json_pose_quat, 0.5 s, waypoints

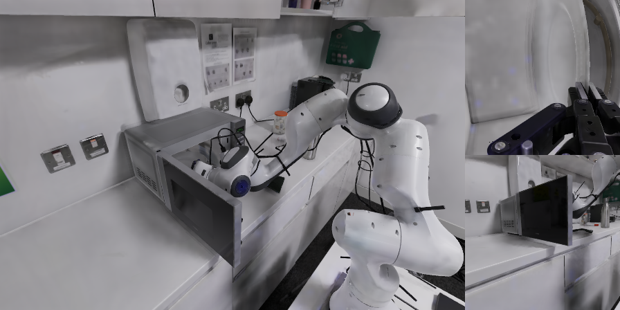R 684 81 84, 93 -13 -35, -34 5 -94, 5. Camera 17 523 626, 60 -62 -51, -72 -70 0
{"arm": {"position": [0.684, 0.081, 0.084], "rotation": [0.376, -0.539, 0.619, -0.430], "gripper": 0.005}}

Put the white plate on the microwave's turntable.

{"arm": {"position": [0.683, 0.081, 0.086], "rotation": [0.376, -0.541, 0.618, -0.430], "gripper": 0.031}}
